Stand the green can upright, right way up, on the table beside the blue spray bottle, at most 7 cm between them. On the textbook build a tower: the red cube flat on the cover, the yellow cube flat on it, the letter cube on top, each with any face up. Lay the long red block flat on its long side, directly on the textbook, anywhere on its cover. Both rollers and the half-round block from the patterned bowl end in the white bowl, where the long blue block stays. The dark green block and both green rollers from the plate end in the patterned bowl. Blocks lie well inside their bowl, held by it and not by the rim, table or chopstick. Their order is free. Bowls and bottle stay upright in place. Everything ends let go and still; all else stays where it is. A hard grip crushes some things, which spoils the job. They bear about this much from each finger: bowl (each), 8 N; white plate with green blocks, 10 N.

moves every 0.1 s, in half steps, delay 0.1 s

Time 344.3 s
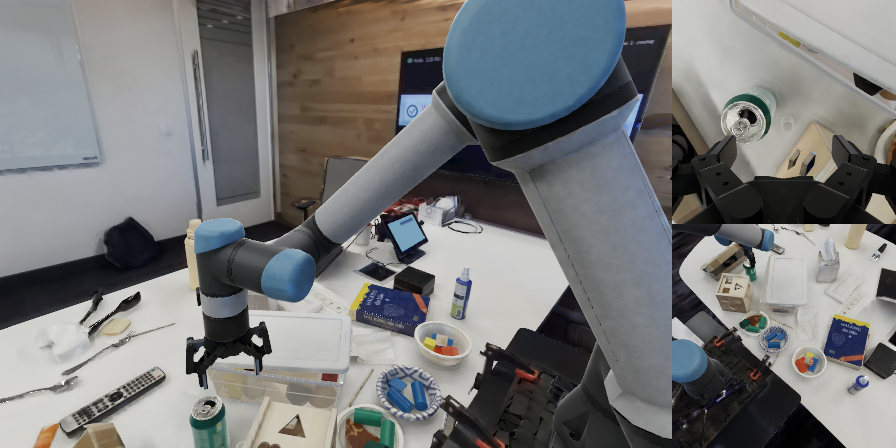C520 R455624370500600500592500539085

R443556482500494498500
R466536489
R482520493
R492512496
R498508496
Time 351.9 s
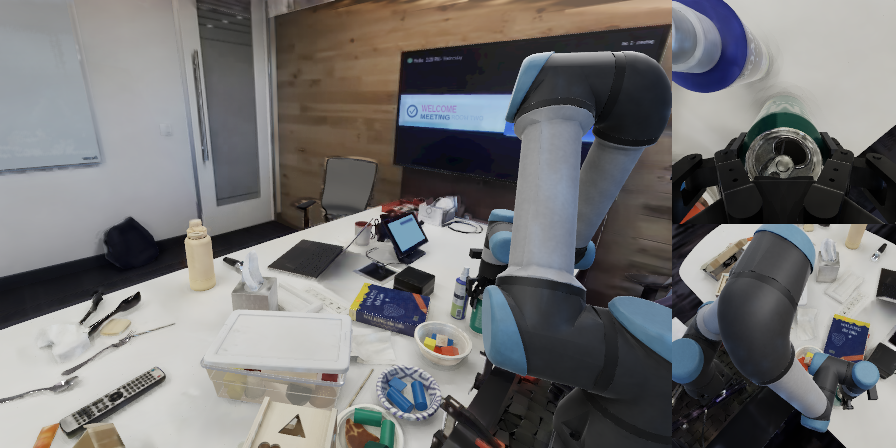C520 R623643467500600500600500497060

R504498500500500500525
R502500500500500500525
R500500498500500500511
hold
hold
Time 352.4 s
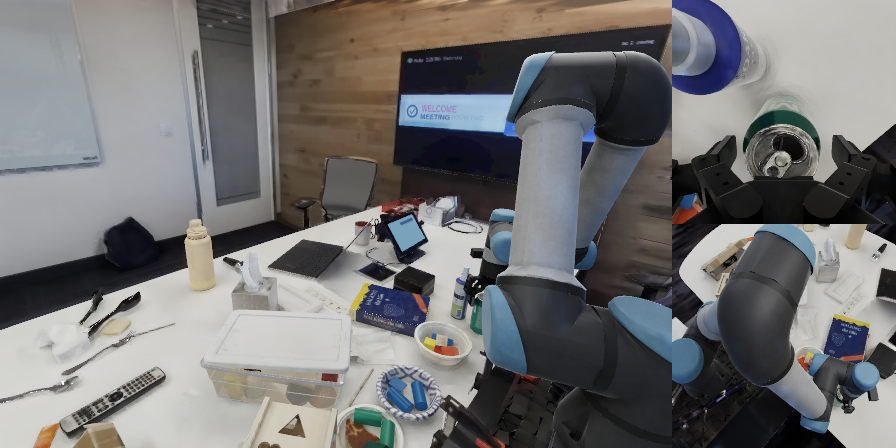C520 R624643467500600500600500497085

R498482500
R498462500
R484432493496504500500
R469406485492508502500
R429404467480516503460
R396408450470524503460
R361438432460532502460
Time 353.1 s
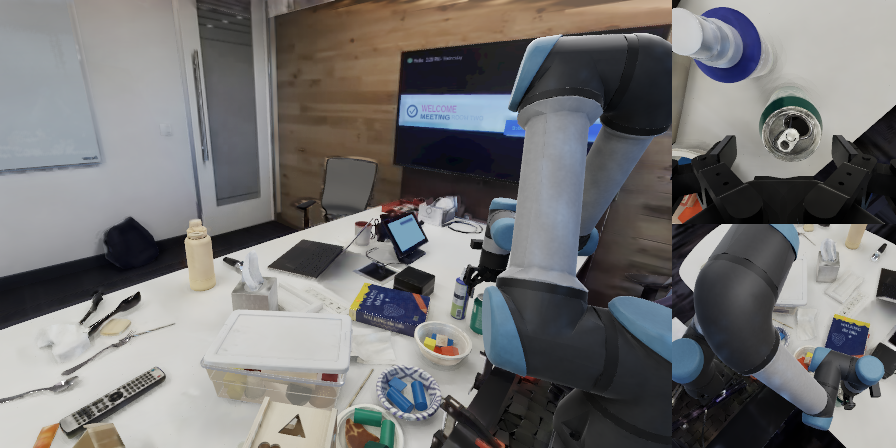C520 R620633465499600497600501493085

R335464419454538502490
R330500411452540500469
R328526407452538498483
R351550414460532496500
R375566421466526497500
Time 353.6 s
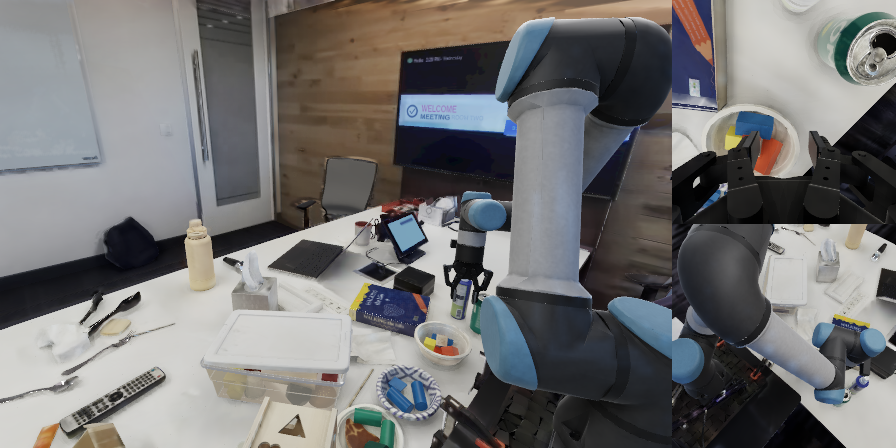C520 R595630452494596472596498473045

R411566438476518497500
R440562453484512497500
R463546468490506500500
R479530479494504500500
R489518488
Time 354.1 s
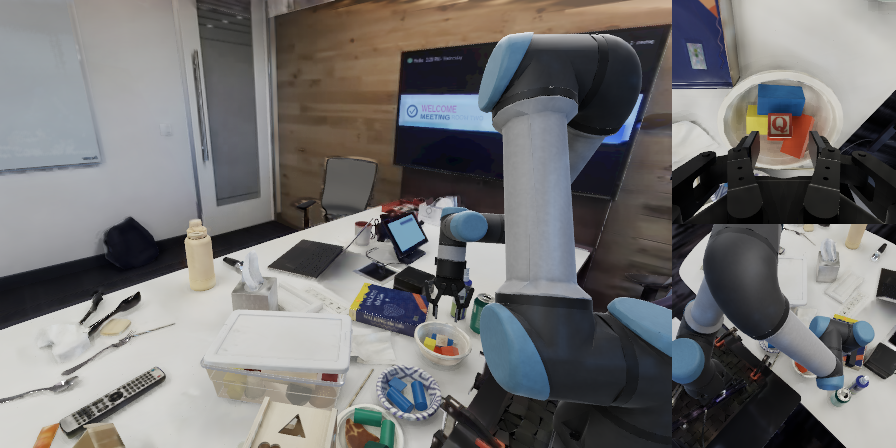C520 R584639445493593463594494466045

R492510492
R494506494
R494504496
R496502498
hold
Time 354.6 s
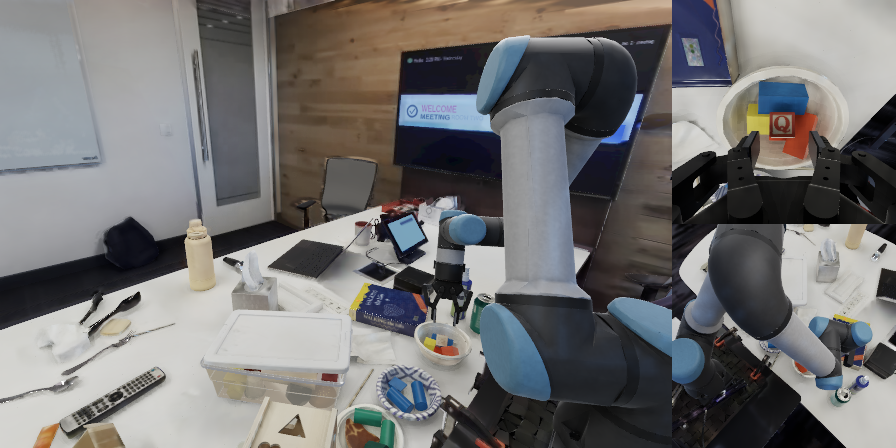C520 R583640444493592462594493465045

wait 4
R496516490
R491534480
R491550474
R491558470
R493554474
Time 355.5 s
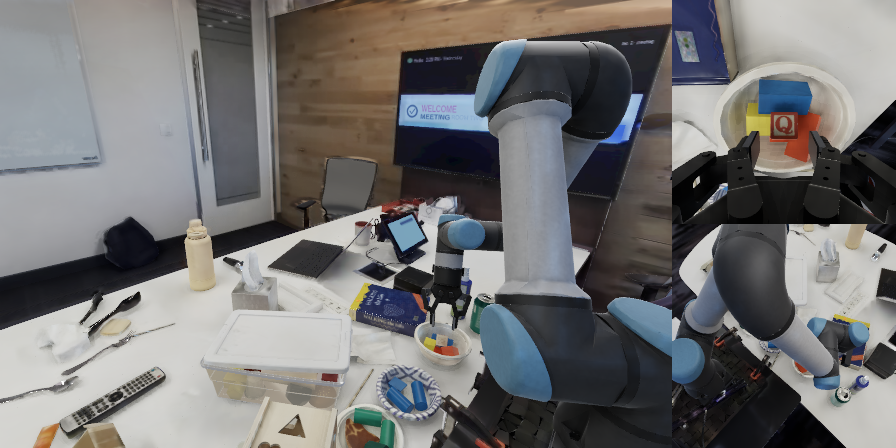C520 R582643442493592462594493466045

R495548478
R497534484
R498522490
R498512494
R500506496
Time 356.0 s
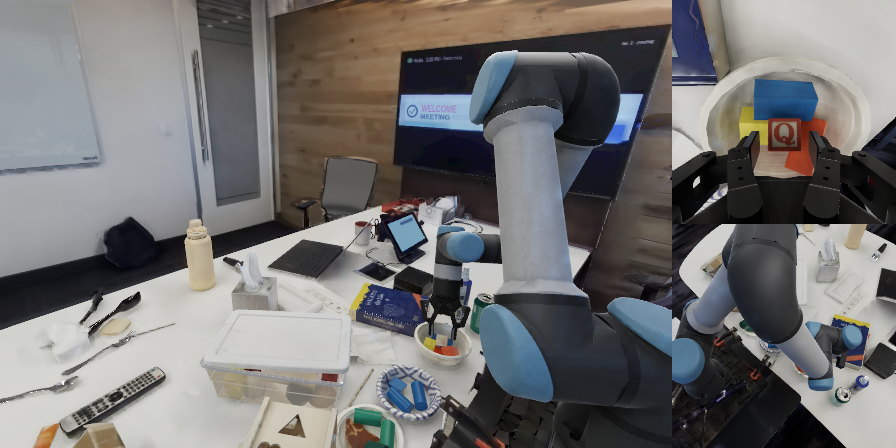C520 R582650439493592462594493466045

R500502498500500498460
R500498500500500498460
R500496502500500498460
R500496502
R500496502500500500464
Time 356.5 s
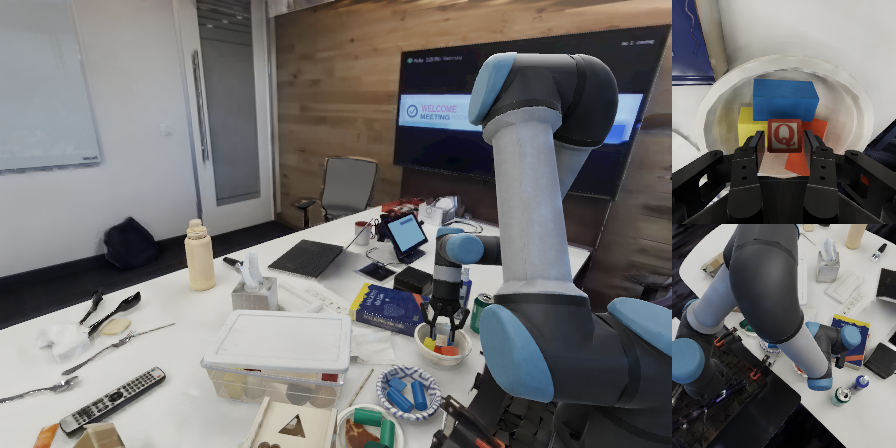C520 R582650438493592462594493465032

R500496502500500500472
R502496504500500500472
R502496504500500500472
R502496504
R502498504
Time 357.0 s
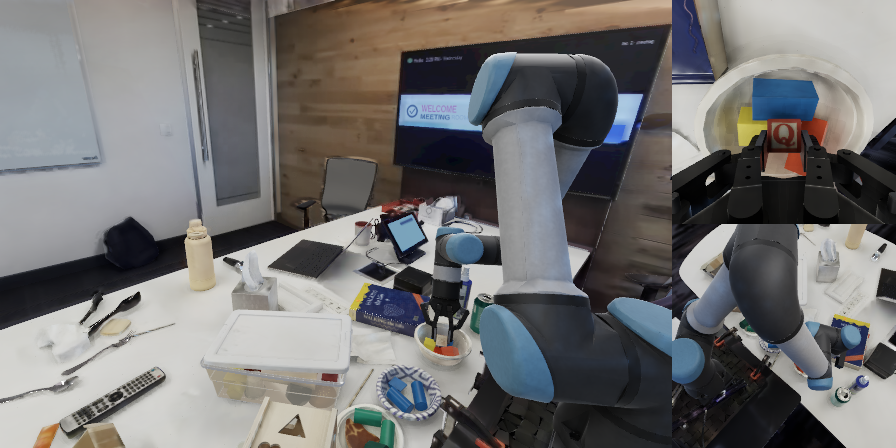C520 R582650438493592462594492465028

R502498504
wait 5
R500482500
R500462500
R486438511506500498490
R473420523512500497490
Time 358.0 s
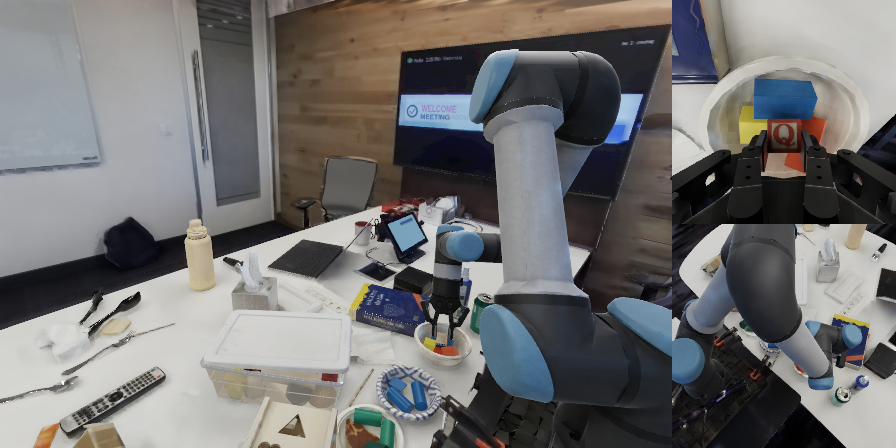C520 R582647439493592463594493465028

R438420555528502489490
R406424582545504484490
R377440609559506478490
R359456626569508475490
R346474638575508473490
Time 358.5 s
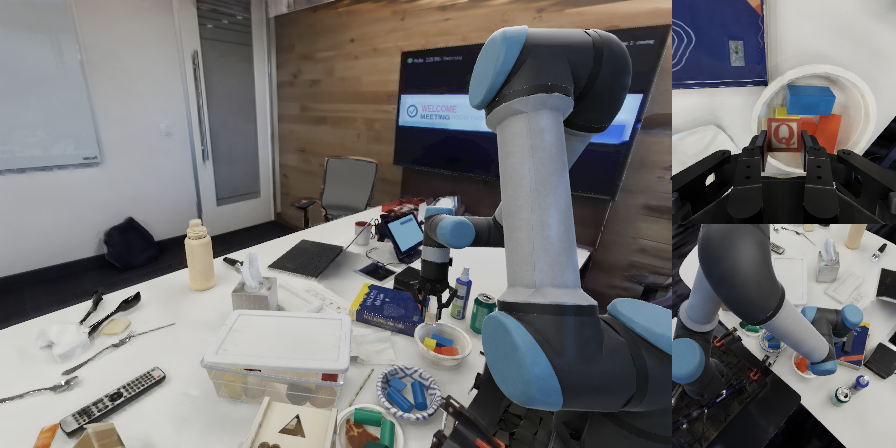C520 R572637448499598478593492463028

R340488641579508473490
R342506638577508475490
R346520632575508477490
R367536611563506483490
R388548591553504486490
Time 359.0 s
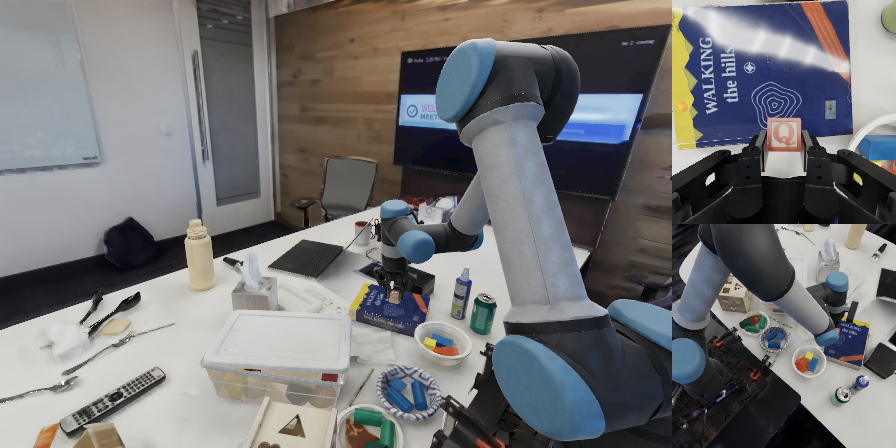C520 R550636470513597518590495457028

R421558561534504491490
R448564536522502495490
R471560517512500497490
R484554505
R490540500
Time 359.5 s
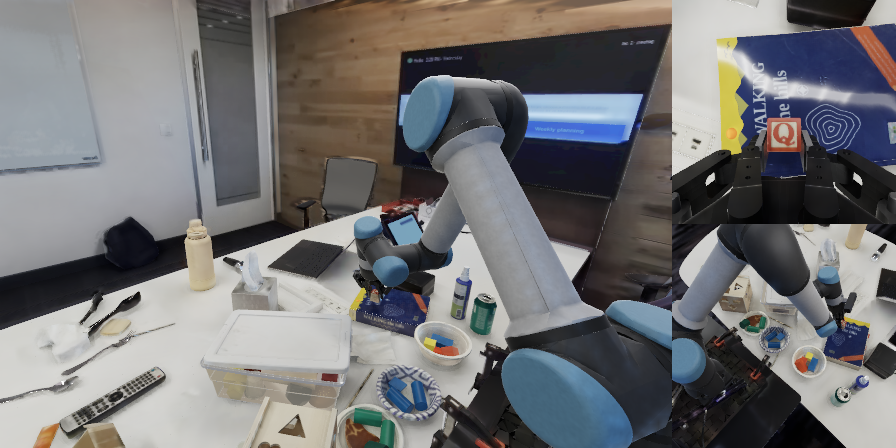C520 R539644480519592536589500455028

R494528498
R496518496
R496512496
R496510496498500500514
R496506498498500500514
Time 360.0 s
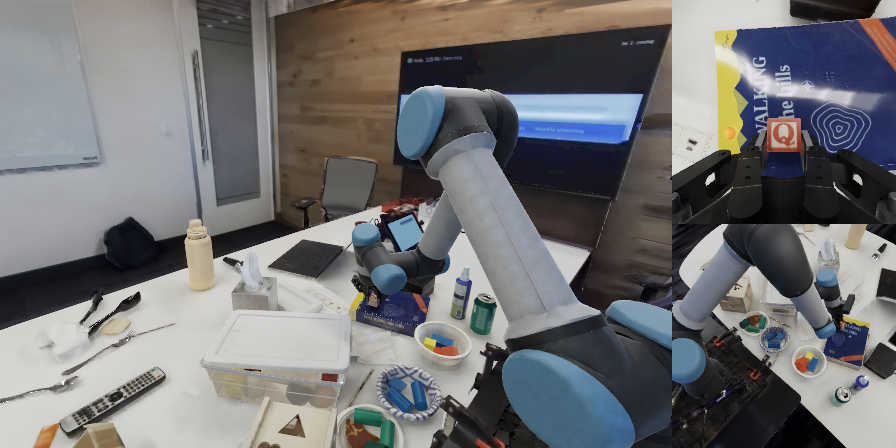C520 R539647480519591536589500455028

R498502498498500500514
R500500498500500500514
R500498500500500500514
hold
hold
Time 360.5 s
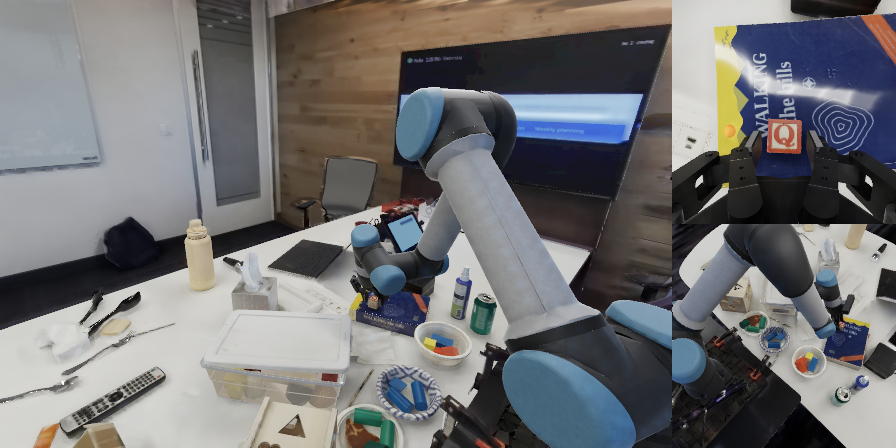C520 R538648480519591536589499455041

hold
R498482494
R495464488
R503452470494502502500
R514444455486502501500
R549450426466504501500
R580460401448506502500
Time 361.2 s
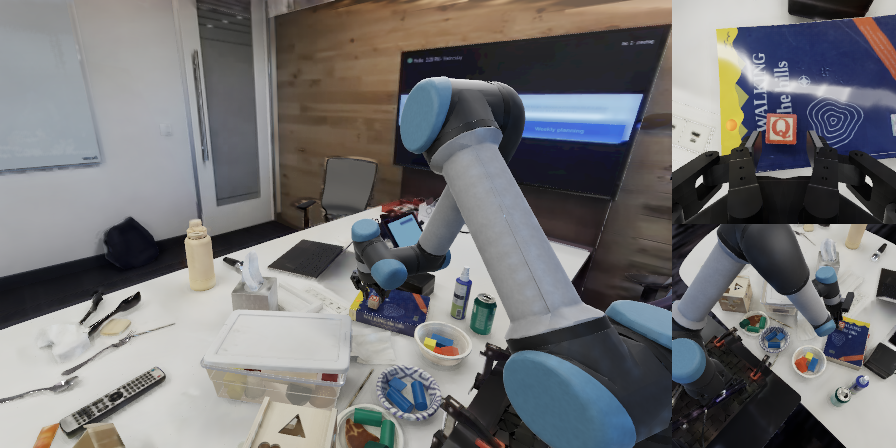C520 R539642476519593532589498455041

R609474384430508501500
R627484373418510503500
R636492368412512504500
R640498368408512504500
R642502370408512506500
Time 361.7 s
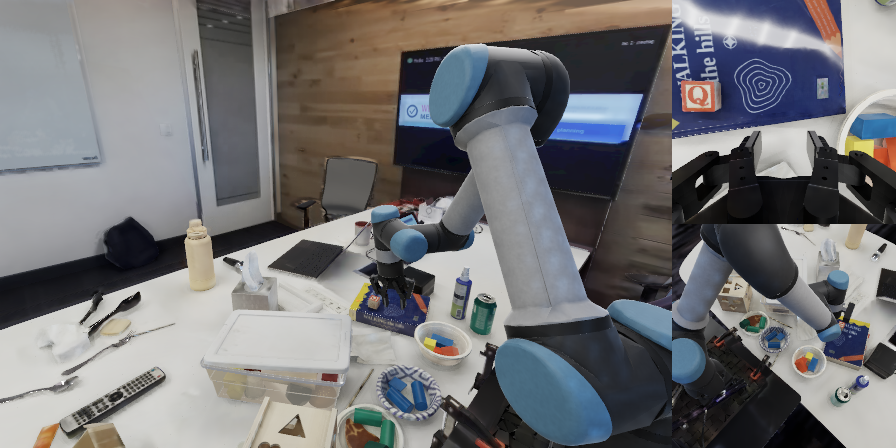C520 R556640458519598493587480455041

R641504372408512506500
R629504385418510507500
R618504399428510505500
R593504420444508506500
R575504439456506504500
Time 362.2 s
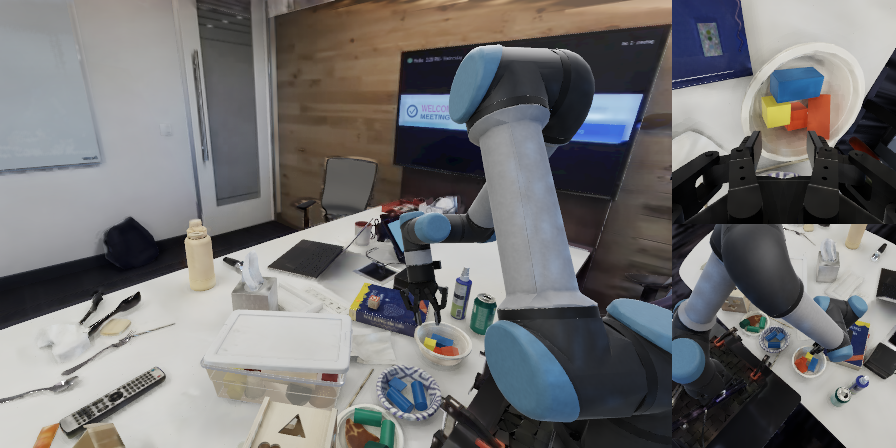C520 R574640442515588454586465462041

R550504460472504503500
R531502477484502501500
R518502489492500502500
R510502496
R506502498
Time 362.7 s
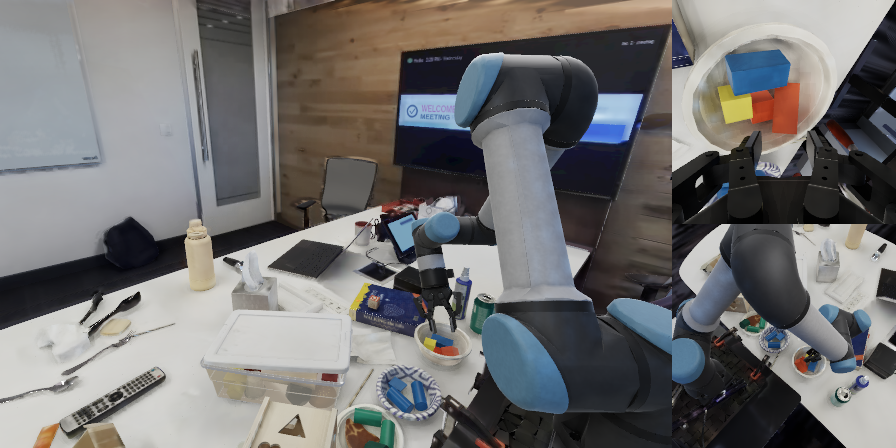C520 R581641435513580442585461466041

R504502500
hold
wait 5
R502512490
R505526480500502500500
R507536472
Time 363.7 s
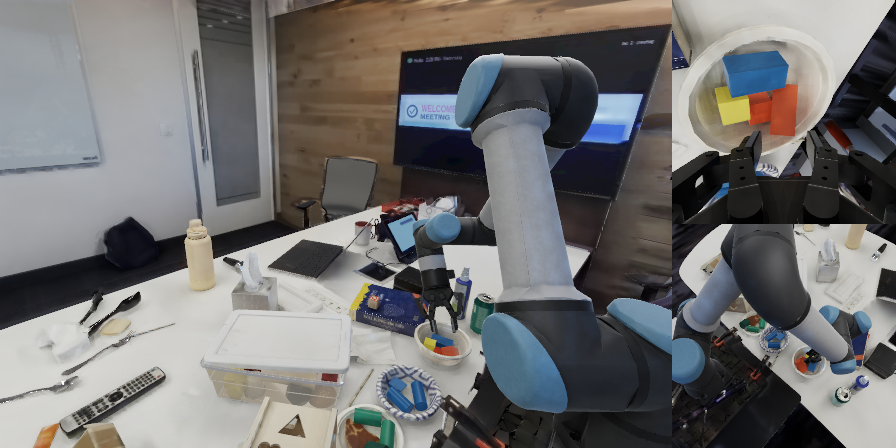C520 R582642435513580441586461466041

R507542466
R505540466
R505538468
R505532472
R505528476
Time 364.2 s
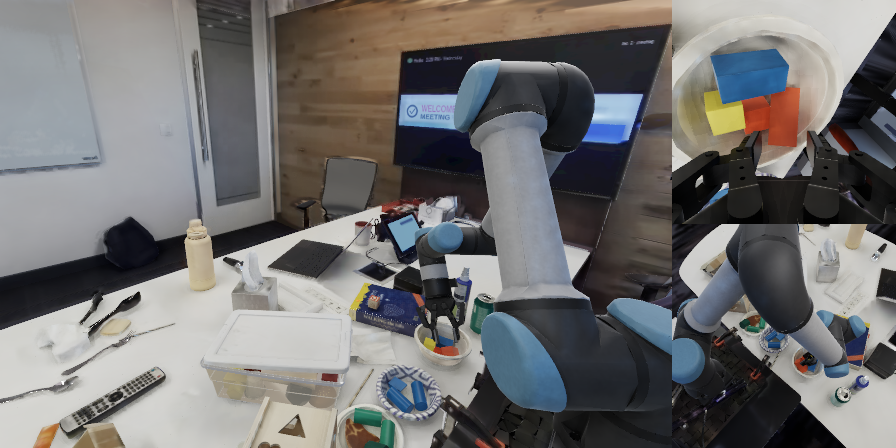C520 R583647431512580441585461465041

R503520480
R503514486
R500508490
R500504492
R500502494498500500460
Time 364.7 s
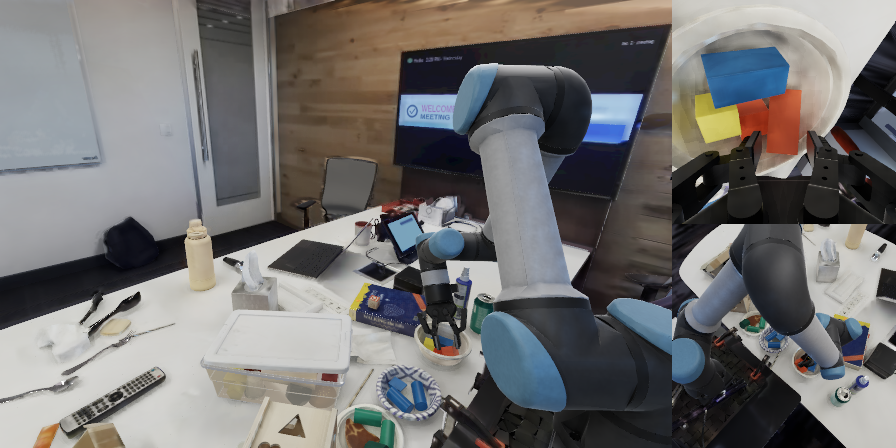C520 R583650429512580441585461465041

R500500496498500500460
R500500496500500500460
hold
R500500498500500500467
R500498500500500500472
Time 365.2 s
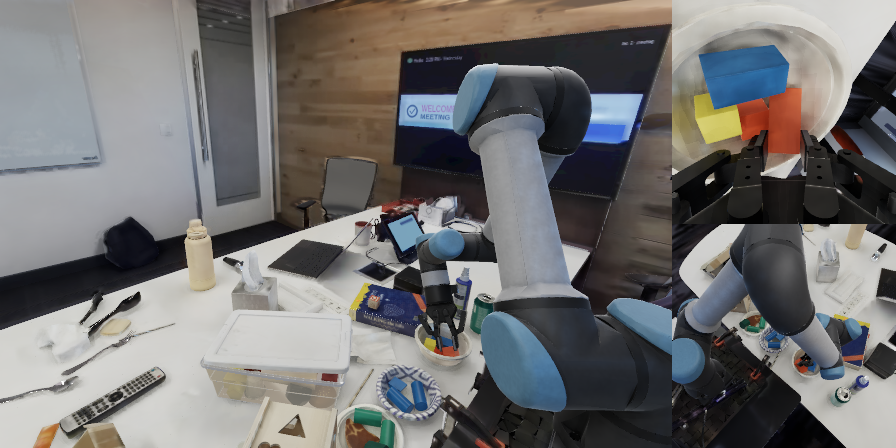C520 R583650429513580441585461465028

R500498500500500500472
R500498500500500500472
R500478500
R500460500
R498428504
R498404508502498502490
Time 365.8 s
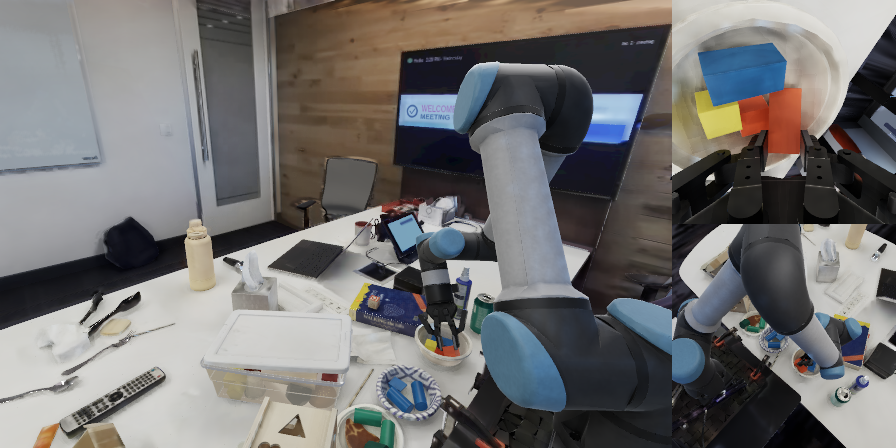C520 R583648429513580441585461466028

R488398544513488513490
R481400577525476525490
R469420621542462538490
R460438654556450546490
R455458676566440547490
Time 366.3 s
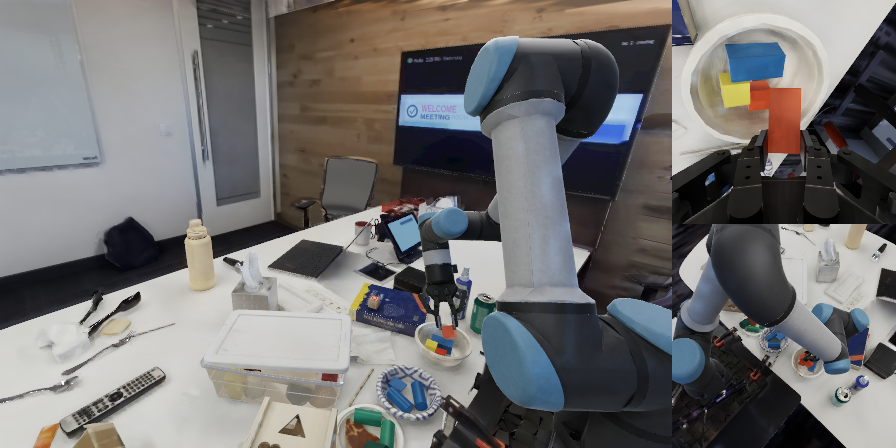C520 R581635436510585448591471470028

R452472688572436547490
R450486694578432541490
R450496696581430537490
R452510694581430531490
R452522688579430525490
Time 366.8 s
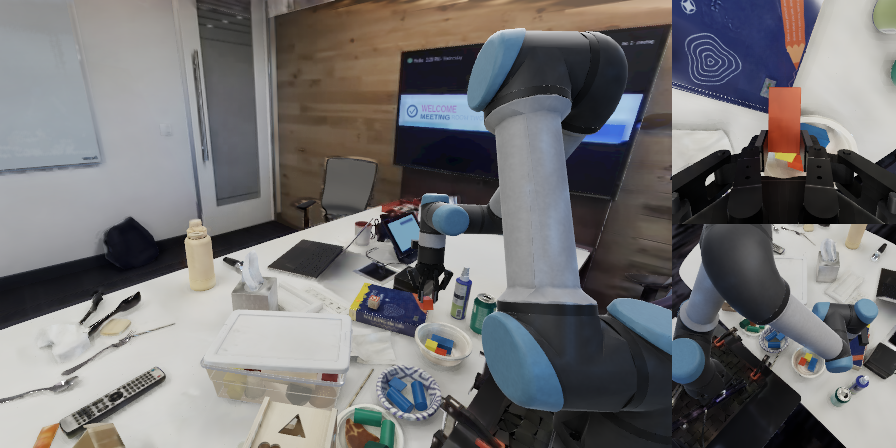C520 R574633466498599489600503501028

R457536664569438519490
R464546643560446512490
R474552603542462508490
R483558567528476503490
R490552542516486501490
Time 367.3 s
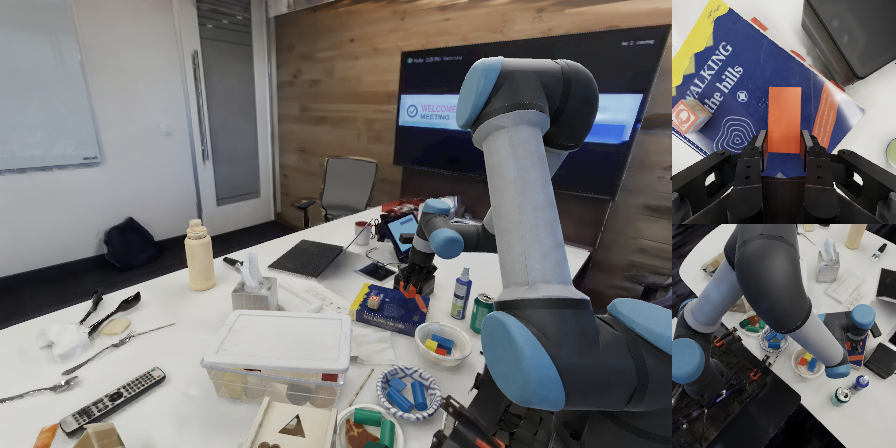C520 R568640487488598517595506531028

R495546524510494500490
R495530514506496500490
R496518510
R498508508
R498502508
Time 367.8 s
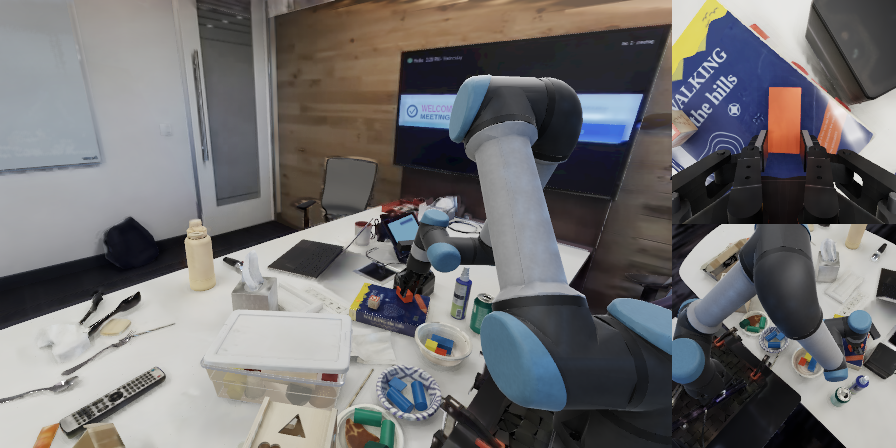C520 R568646489488597520594505533028

R498498508502500500514
R498498508500500500514
R498498506500500500514
R498498504500500500514
R498498502500500500514
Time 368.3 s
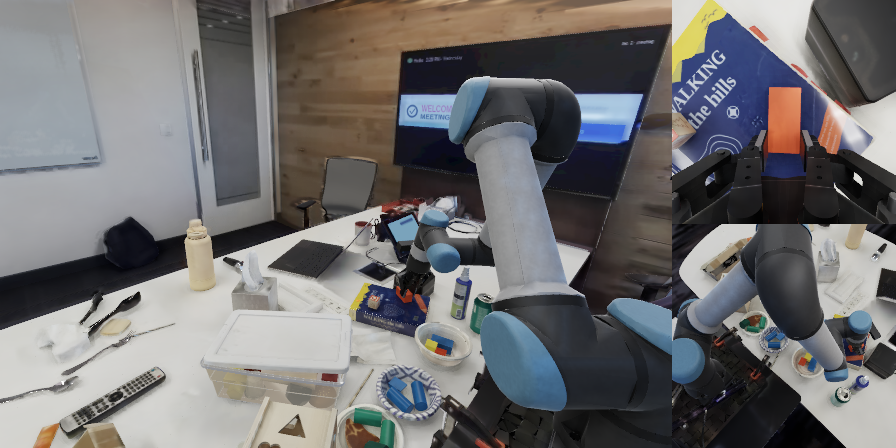C520 R568646490488597521594505534041

hold
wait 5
R502484494
R504466490
R512456462498490498500
R519450439494480494500
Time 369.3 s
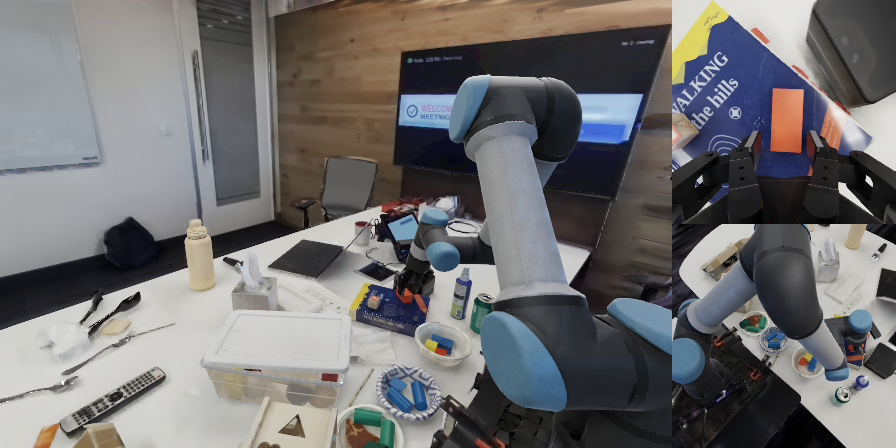C520 R568644489488597521594505534042

R529462391488462490494
R538476353485444485494
R543496322481432485494
R548510302479422485490
R549522296477418487500
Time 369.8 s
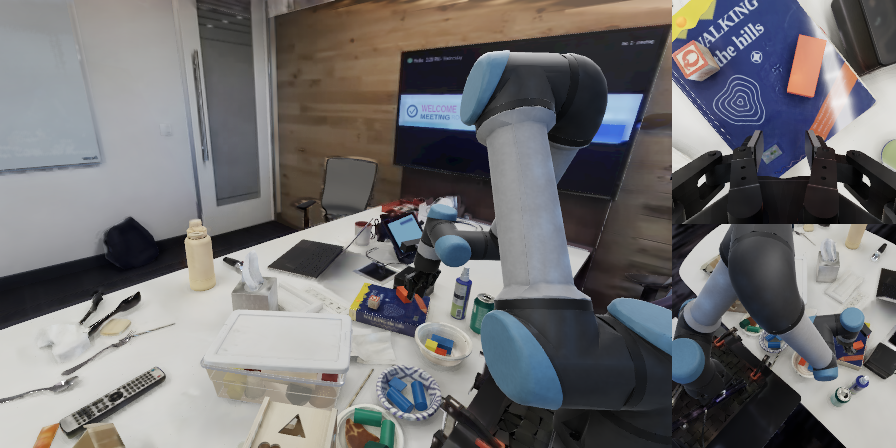C520 R572640469490599511583502556036

R547528296474418489500
R542530316476424491500
R539528333478432493500
R531524369482446495500
R524520399486458497500
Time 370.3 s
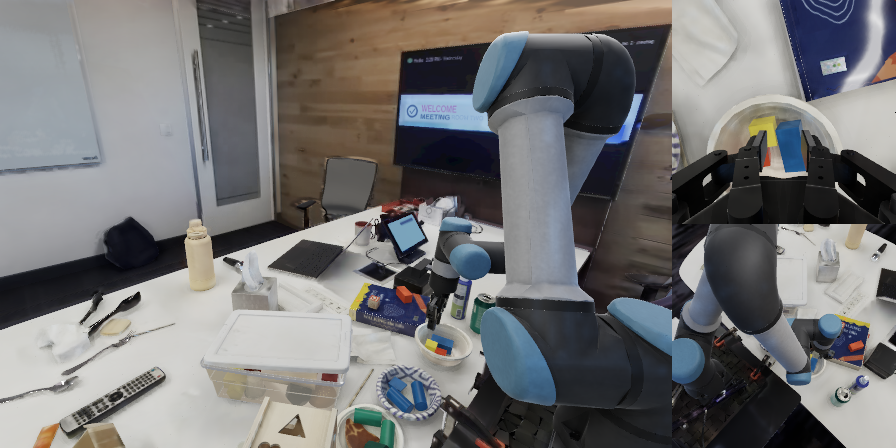C520 R578644442494600495554507584032

R517512433490474500500
R512508460494484500500
R507502478498492500500
R506500490
R504500494
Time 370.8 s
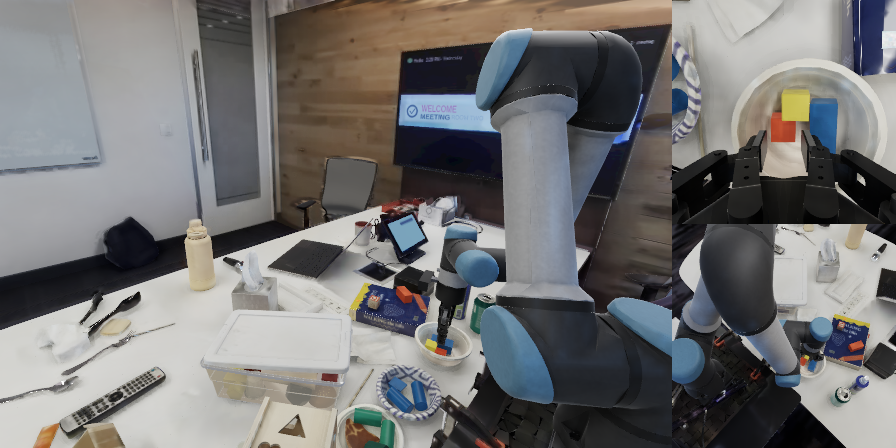C520 R580646433495599491544510589032

R504498498
hold
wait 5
R498518498
R498534496500504500500
R498546496
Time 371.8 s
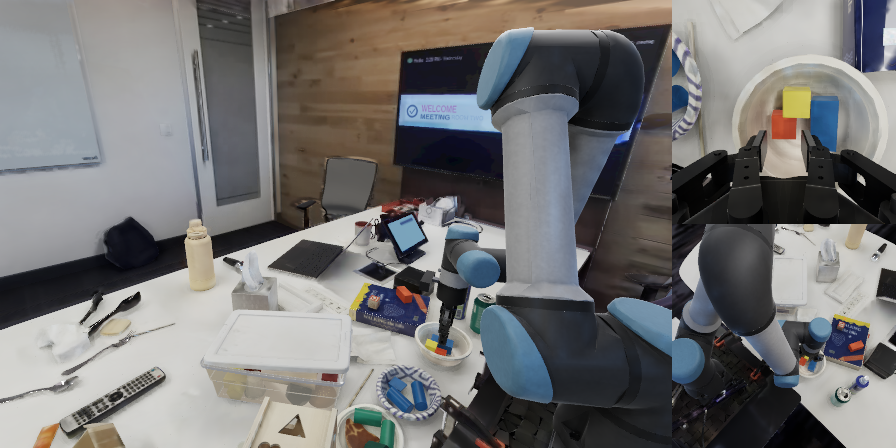C520 R580646433495600491544510589032

R496554494
R496554494
R496550494
R496544494
R496538496
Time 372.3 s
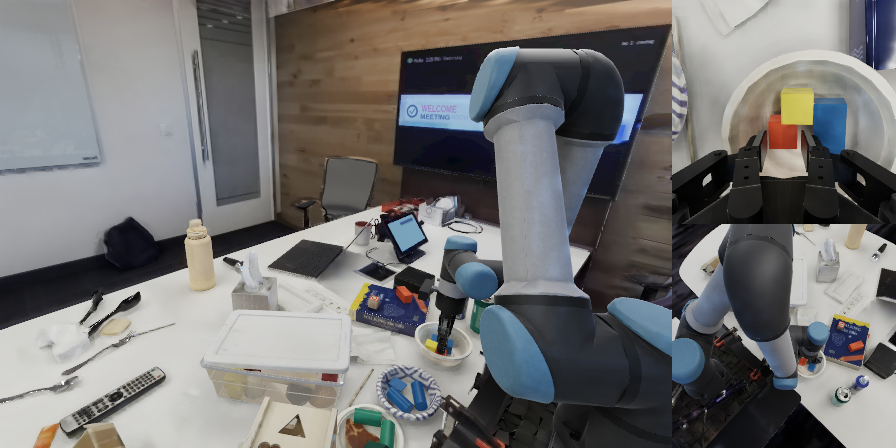C520 R580653433495600491546510588032

R496526498
R496518498
R496510500
R496506500
R498504500500500500468
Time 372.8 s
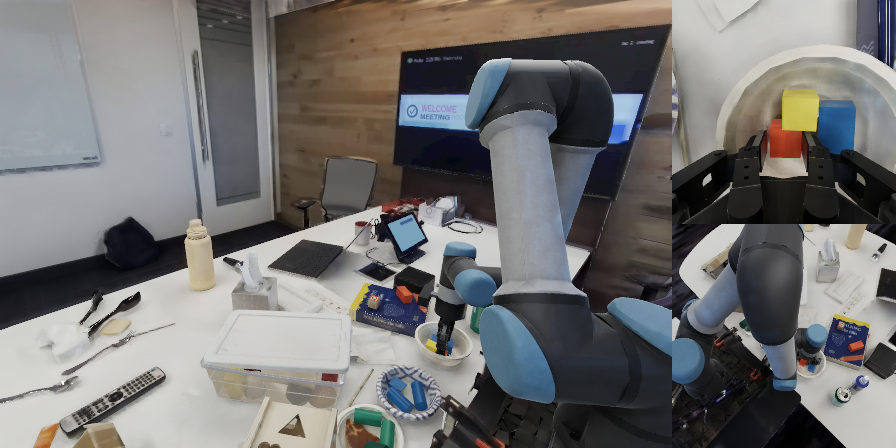C520 R580656432495600491546510588032

R498502500500500500468
R498502502500500500468
hold
R498498500500498500473
R498498500500498500473
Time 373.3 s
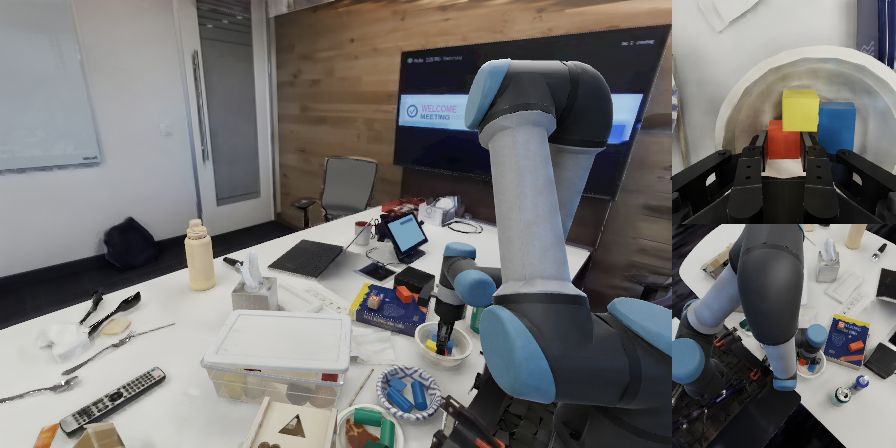C520 R580657432495600491546510588027

R498498500500498500473
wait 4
R500476500
R500456500
R498422504500504500490
R496396508500506498490
R480386541502526496490
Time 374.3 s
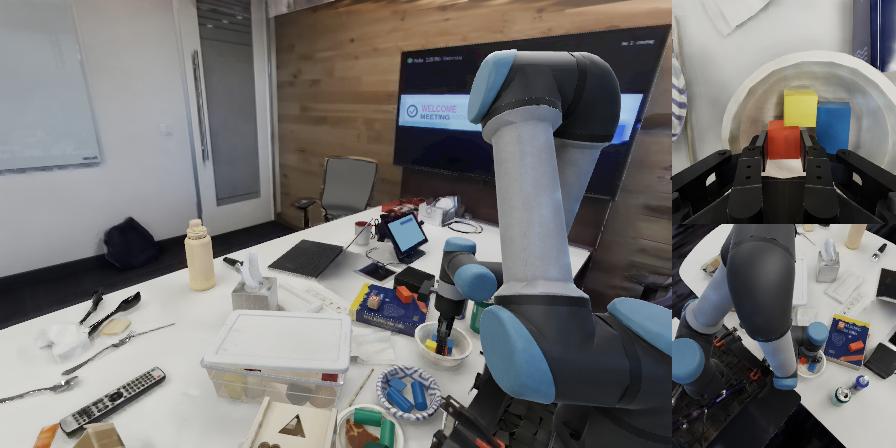C520 R580650433496600491546510588027

R465386575504544494490
R443406620508570492490
R428426653510588490490
R419456673512600491490
R414480683512604491490
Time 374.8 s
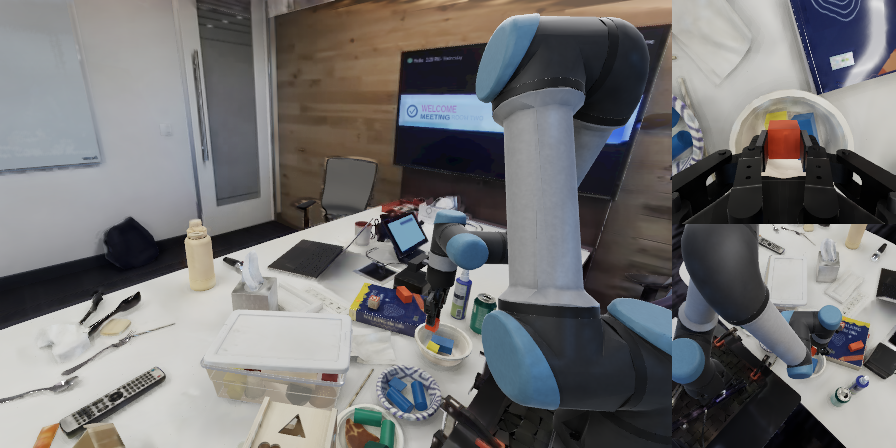C520 R572636448497600496571505570027

R423510665512594493490
R432534643510582494490
R452552600508558496490
R469564565504538498490
R483560535502522498490
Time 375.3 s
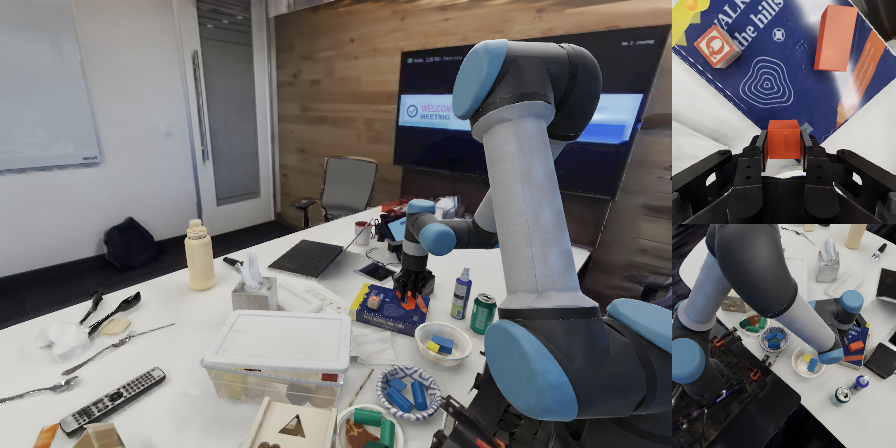C520 R562639470500600502594499535027

R491554518502510498490
R498538508
R500526504
R500516502
R500510502
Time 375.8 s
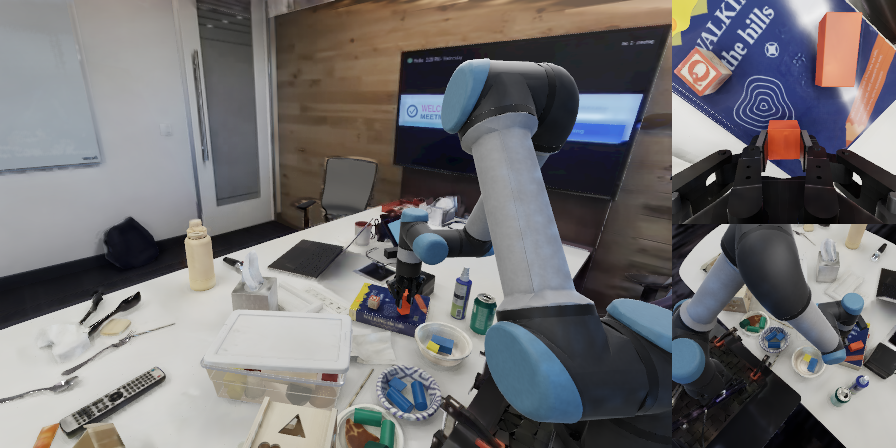C520 R561645471501600502595498531027

R500506502500502500514
R502504502500502500514
R502504502500502500514
R502502500500500500514
R502500500500500500514
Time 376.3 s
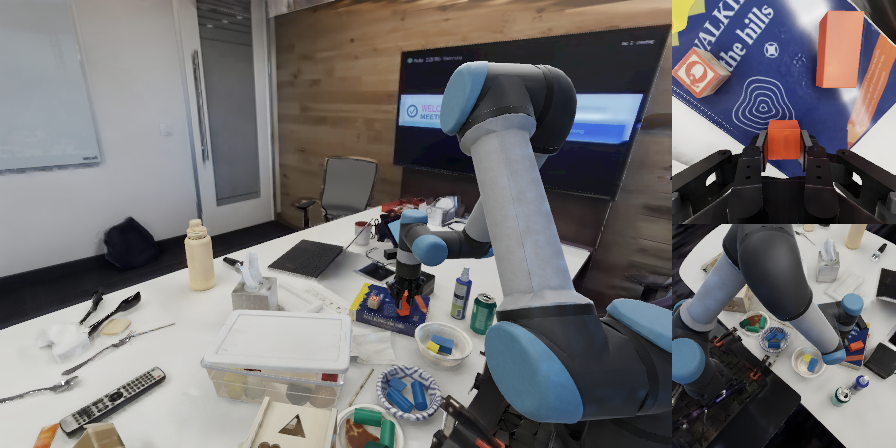C520 R561646472501600503595498531040

hold
hold
R502482500
R502464498
R511452480500514506500
R522446461500526510500
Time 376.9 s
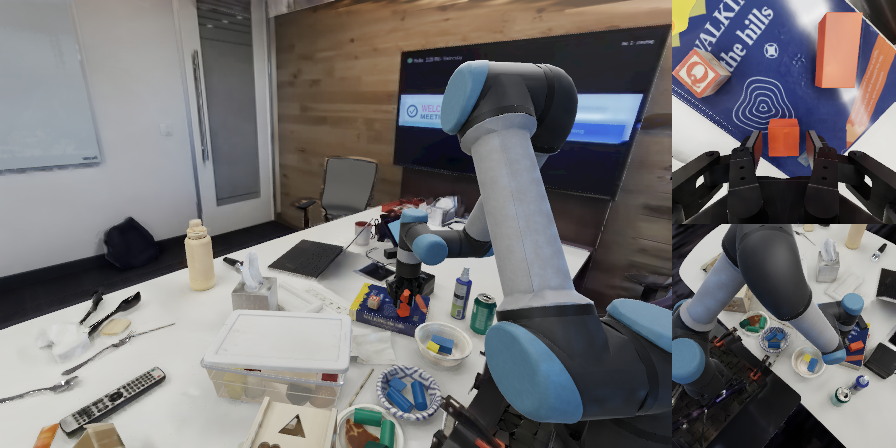C520 R561645472501600503595498531041

R541460420495552518500
R559478386493574526500
R572500363489590532500
R578516349485600535500
R574524355485596533500
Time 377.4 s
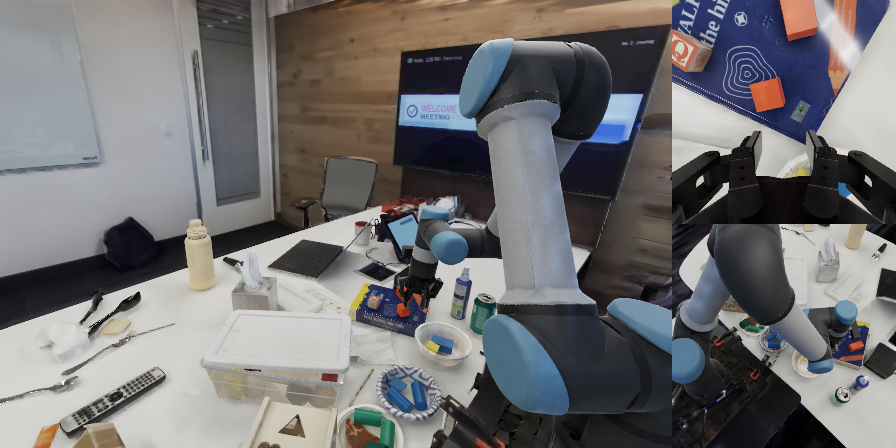C520 R568640460491600501600508503041

R568528367483588531500
R553524392485572523500
R542520416487556519500
R526512445492536512500
R515506467494522508500
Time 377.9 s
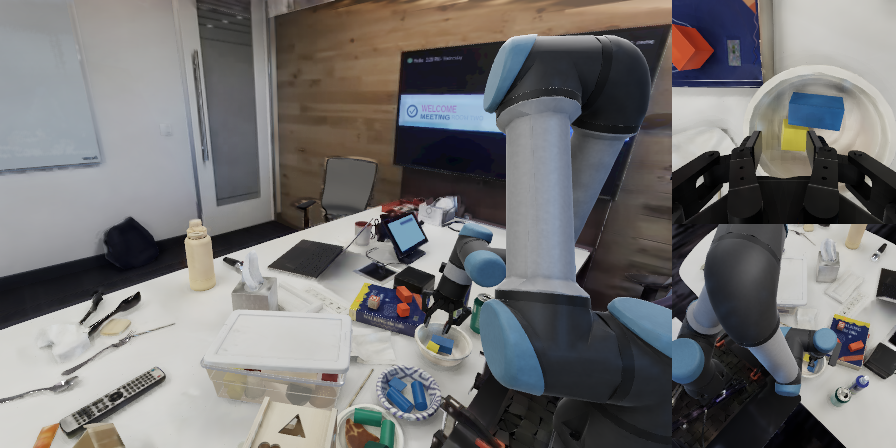C520 R578644442477597500589521461041

R507502480498512504500
R502502488498506502500
R500500492
R500500494
hold
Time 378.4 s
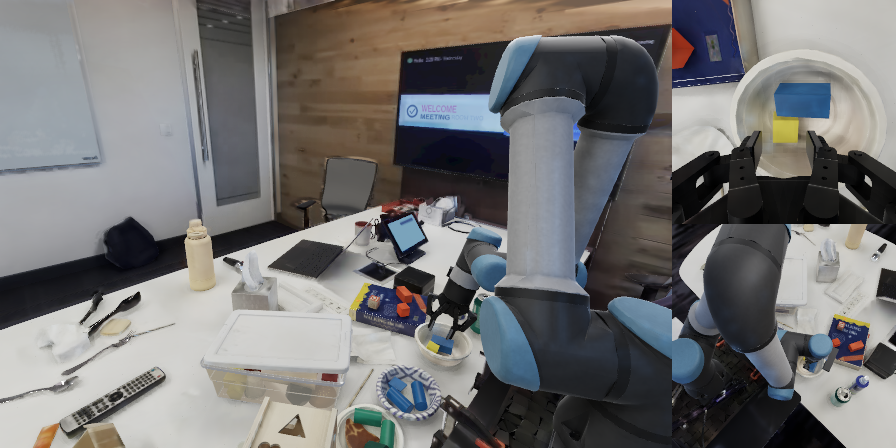C520 R579645438475597500586522454041

hold
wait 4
R496518500502502502500
R490538498504504506500
R486554497504504506500
R484564497502504504500
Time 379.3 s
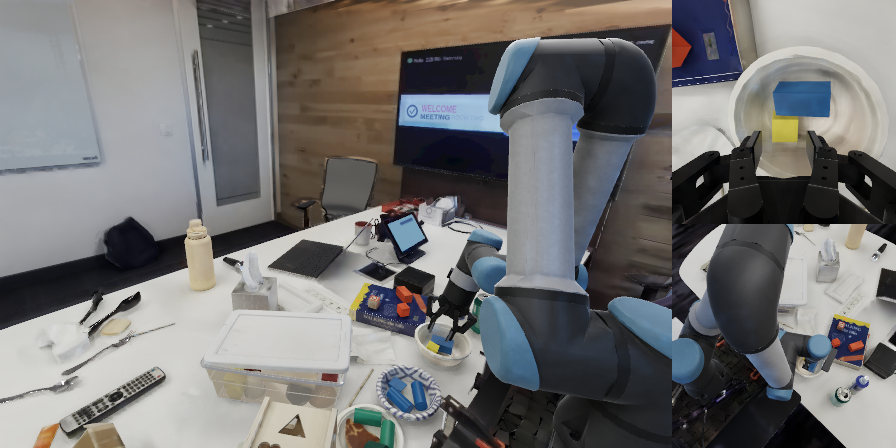C520 R579647438474597501585523453041

R484560497
R486552497
R490536500
R492524500
R494514502
